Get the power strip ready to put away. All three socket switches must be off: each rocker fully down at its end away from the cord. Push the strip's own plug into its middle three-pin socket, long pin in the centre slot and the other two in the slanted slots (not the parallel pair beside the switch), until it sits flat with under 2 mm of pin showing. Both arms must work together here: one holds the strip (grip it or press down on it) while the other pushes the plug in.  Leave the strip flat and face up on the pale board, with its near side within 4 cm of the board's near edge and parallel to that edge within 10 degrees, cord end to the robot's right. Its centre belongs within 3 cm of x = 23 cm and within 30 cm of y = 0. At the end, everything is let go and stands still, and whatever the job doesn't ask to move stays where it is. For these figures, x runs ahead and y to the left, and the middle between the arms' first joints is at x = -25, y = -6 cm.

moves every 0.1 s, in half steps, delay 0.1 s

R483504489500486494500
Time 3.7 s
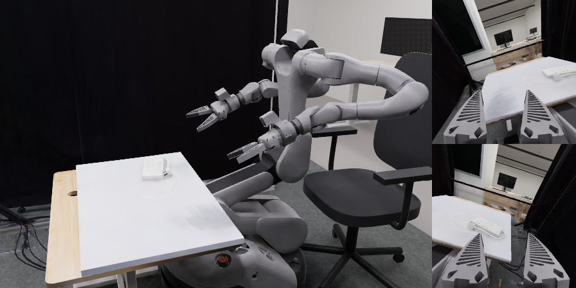C520 R472631681413538468456473586119e629598714 L516629562411535469478527594119e667568558

R467508479500470487500
R455498471500466489500
R451494465499466491500
R451496465500464489500
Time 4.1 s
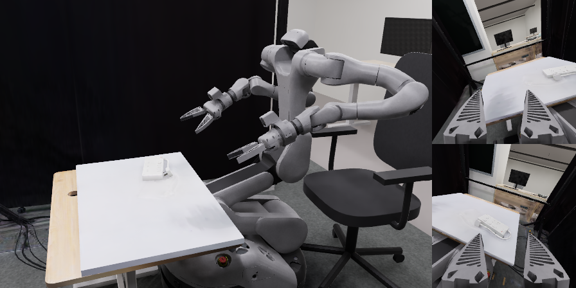C520 R466635677427546450436477573119e610615721 L516629562411535469478527594119e667568558

R452496469500464489500
R451496471500464489495
R452500474502464488495
R451500476502466488500
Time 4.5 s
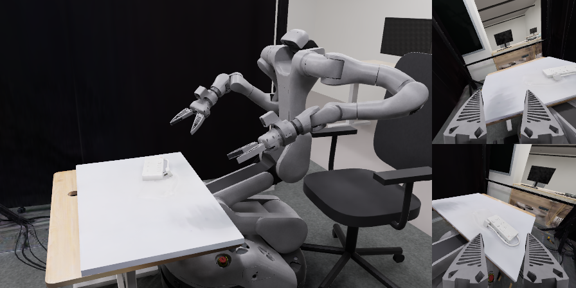C520 R458636671447553433417485554114e578626734 L516629562411535469478527594119e667568558

R451498478502466490500
R457500478502464490500e369458567
R460500481502464488500e377442568
R459504491506466489500
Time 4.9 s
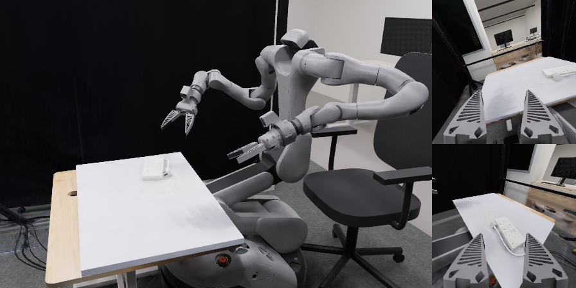C520 R451637666468556424406493534114e554623743 L516629562411535469478527594119e667568558

R459500489503466491500
R450502484509470493500
R441504481518474496500e380418514
R433506480525478503500e381412505
